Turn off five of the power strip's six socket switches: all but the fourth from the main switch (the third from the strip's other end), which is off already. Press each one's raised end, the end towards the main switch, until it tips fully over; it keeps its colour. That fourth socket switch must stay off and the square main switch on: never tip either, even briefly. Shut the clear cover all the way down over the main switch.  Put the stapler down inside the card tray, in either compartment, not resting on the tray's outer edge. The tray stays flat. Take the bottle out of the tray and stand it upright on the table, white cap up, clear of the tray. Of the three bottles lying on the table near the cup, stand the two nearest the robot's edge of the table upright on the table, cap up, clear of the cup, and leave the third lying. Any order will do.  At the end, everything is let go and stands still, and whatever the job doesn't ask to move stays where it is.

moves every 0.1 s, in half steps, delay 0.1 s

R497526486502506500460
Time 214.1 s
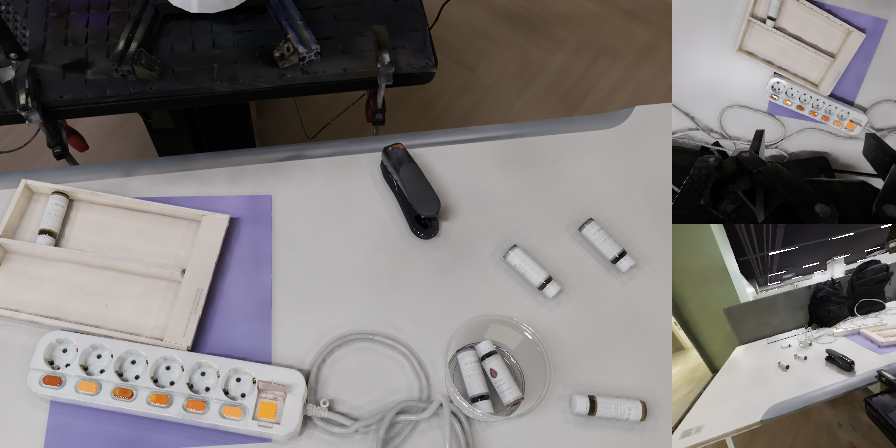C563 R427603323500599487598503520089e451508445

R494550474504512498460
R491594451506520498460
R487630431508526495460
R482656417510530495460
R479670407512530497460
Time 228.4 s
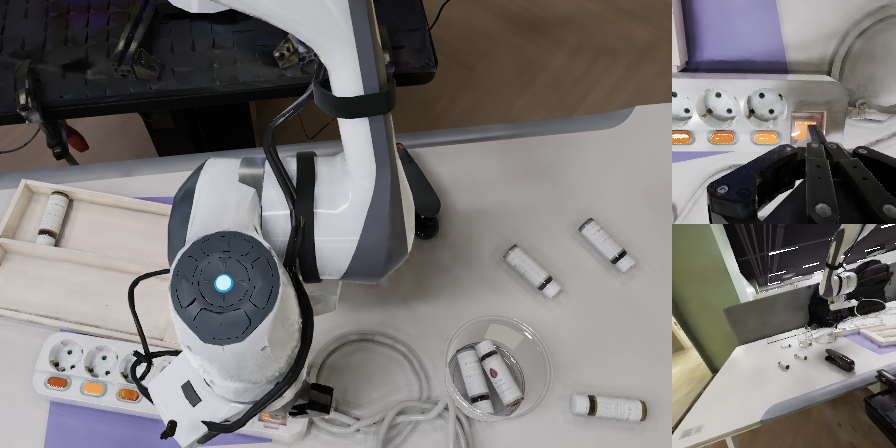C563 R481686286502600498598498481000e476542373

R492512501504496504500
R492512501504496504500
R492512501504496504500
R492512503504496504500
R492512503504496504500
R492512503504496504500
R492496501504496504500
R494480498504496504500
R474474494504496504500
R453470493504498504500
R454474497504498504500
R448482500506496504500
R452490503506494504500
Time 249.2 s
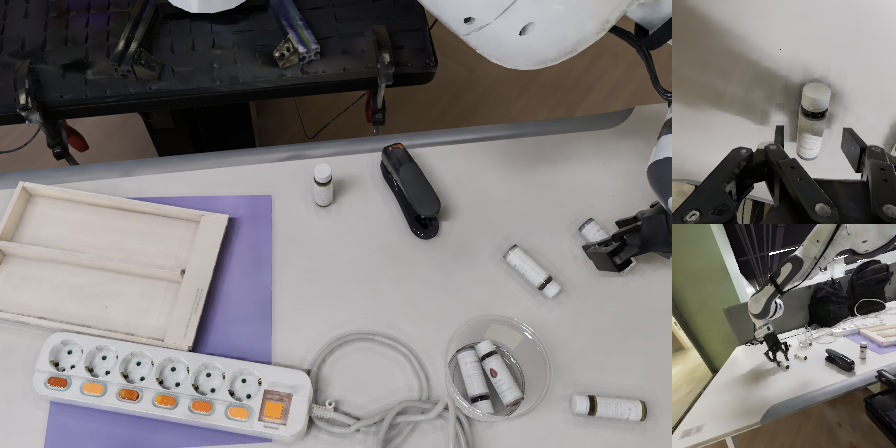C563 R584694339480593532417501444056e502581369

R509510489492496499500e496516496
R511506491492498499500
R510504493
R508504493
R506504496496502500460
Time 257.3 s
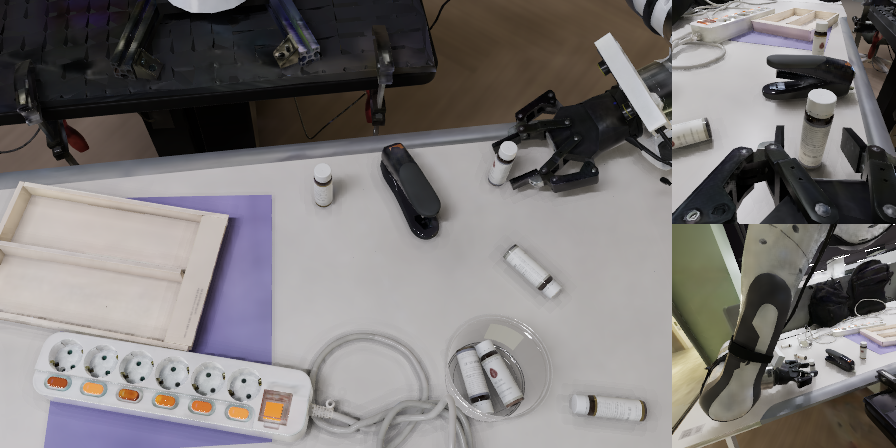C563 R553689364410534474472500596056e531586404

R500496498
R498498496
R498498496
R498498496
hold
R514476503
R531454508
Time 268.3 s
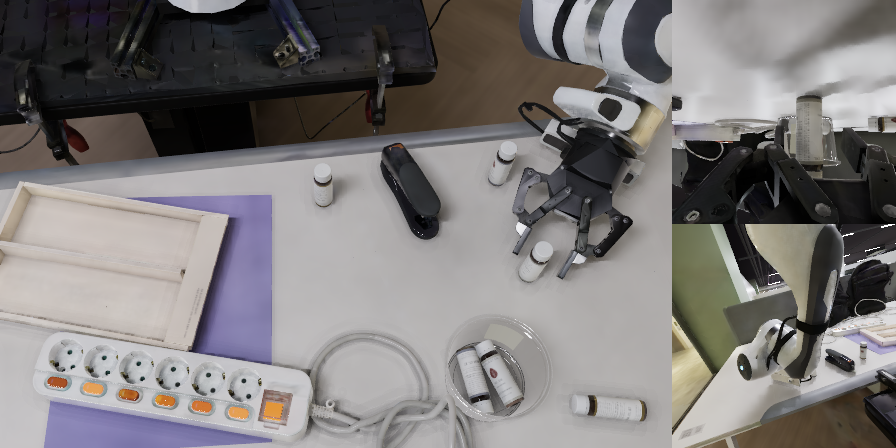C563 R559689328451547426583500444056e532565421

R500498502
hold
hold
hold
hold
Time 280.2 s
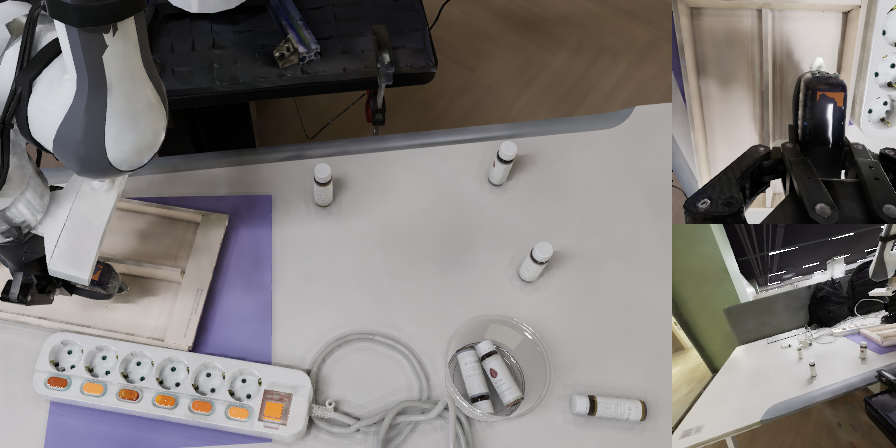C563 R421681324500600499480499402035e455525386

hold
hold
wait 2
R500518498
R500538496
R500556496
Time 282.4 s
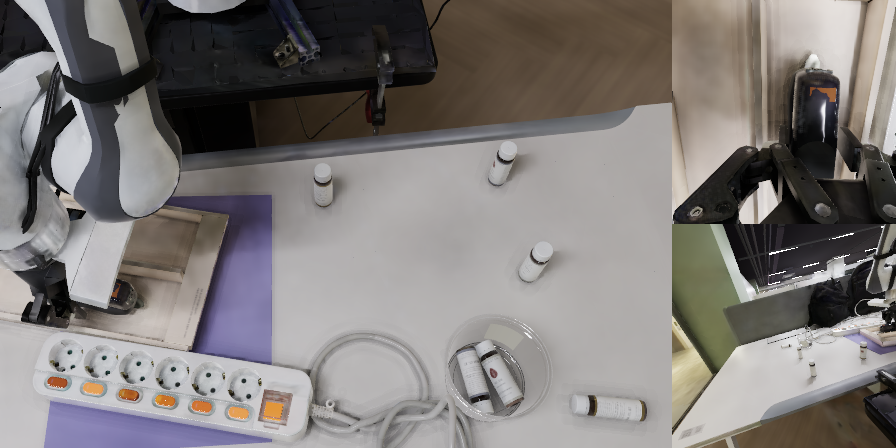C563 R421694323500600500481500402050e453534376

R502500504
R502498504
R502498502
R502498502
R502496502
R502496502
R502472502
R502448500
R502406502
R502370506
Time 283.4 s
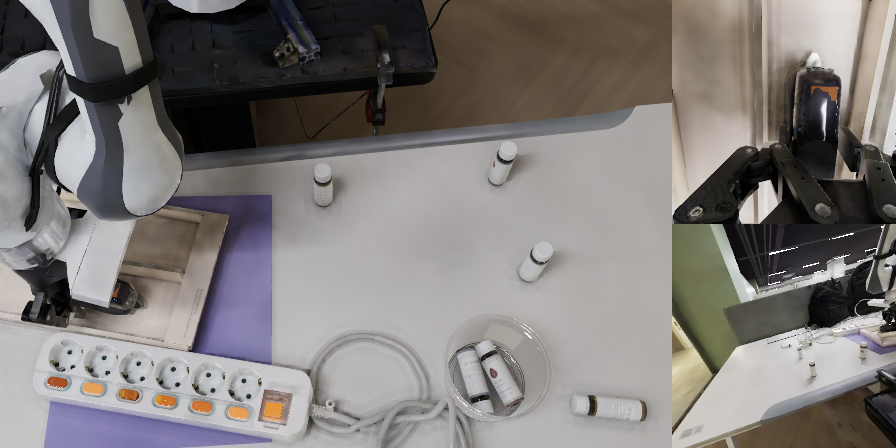C563 R421694323499600499481499402050e453534376

R507354510
R509350513
R511372517504502494500
R510396521504502496500
R508434522
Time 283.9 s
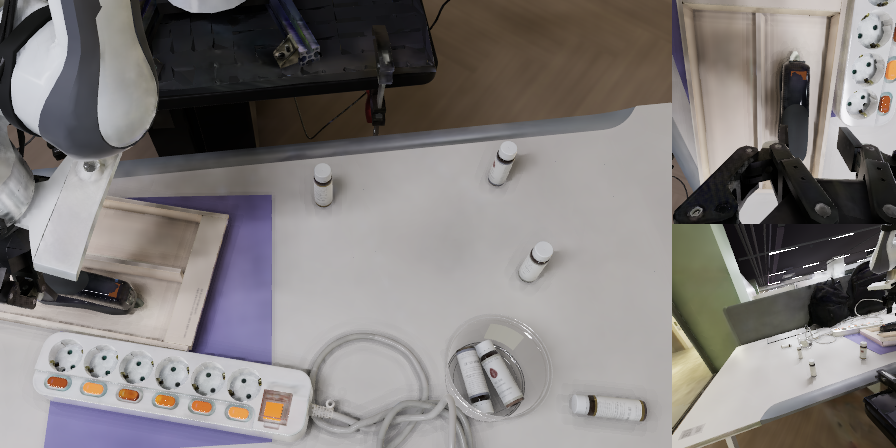C563 R420671321499600498482498402050e456521391

R503462520
R501482518
R499490514
R499492508
R498492502
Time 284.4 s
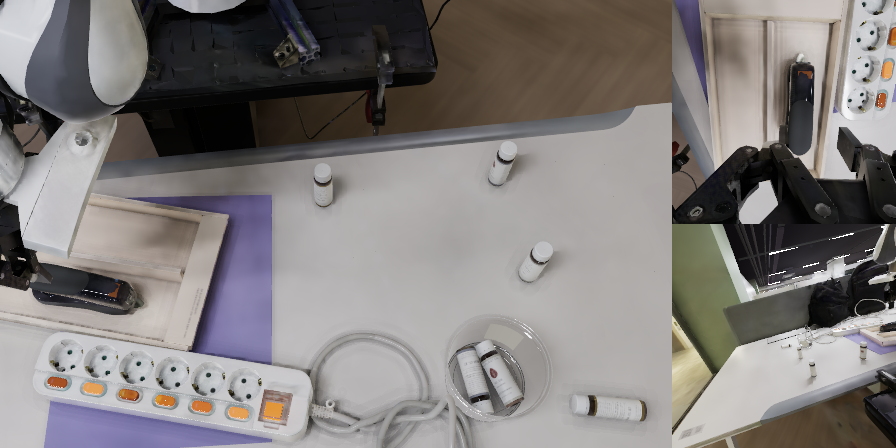C563 R421665323500600500481500402050e456517398

R498494500
R500496498
hold
hold
hold
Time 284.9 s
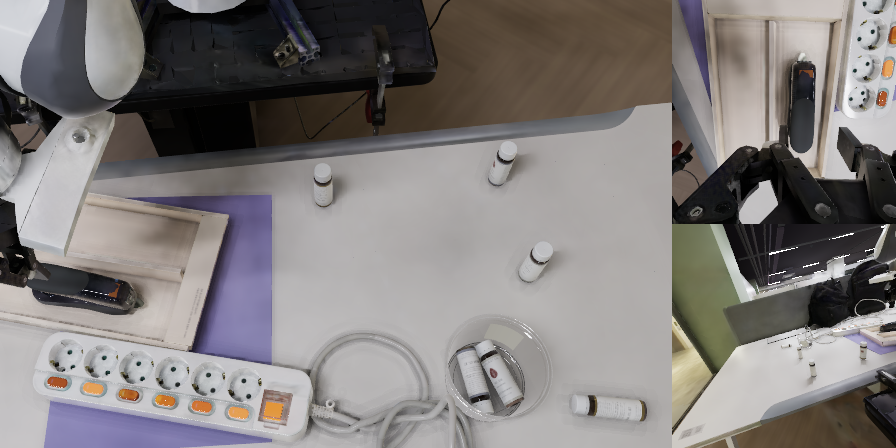C563 R421664324500600500481500402050e455517399

hold
hold
hold
hold
hold
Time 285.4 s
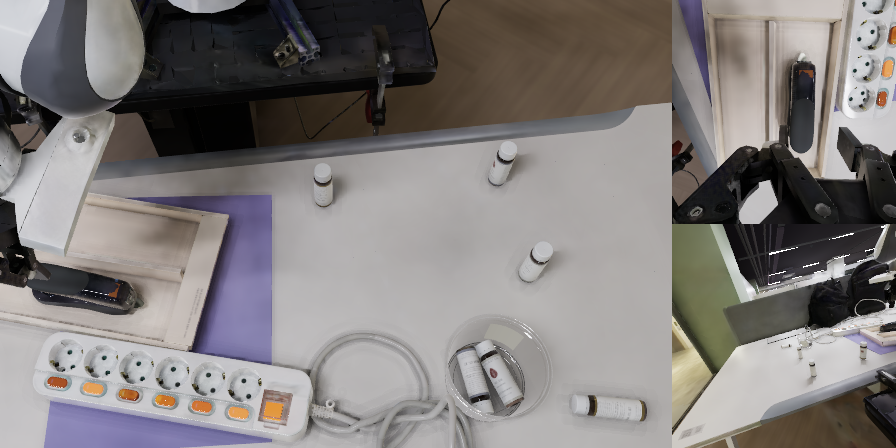C563 R421664324500600500481500402050e455517399

hold
hold
hold
hold
hold
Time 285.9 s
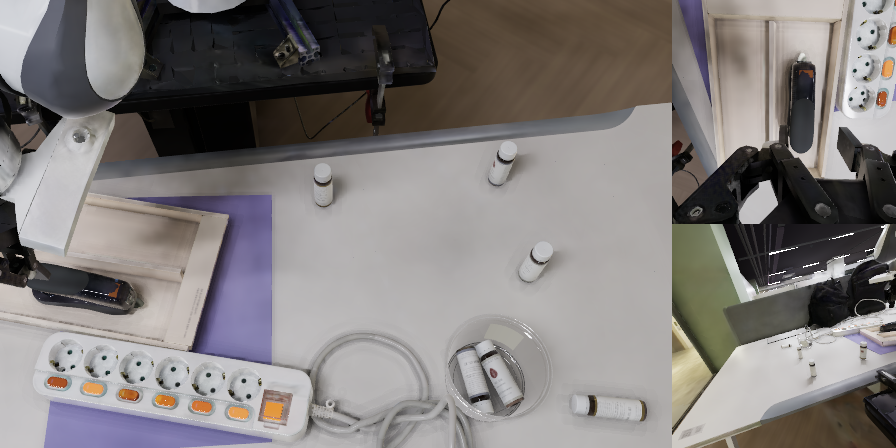C563 R421664324500600500481500402050e455517399

done
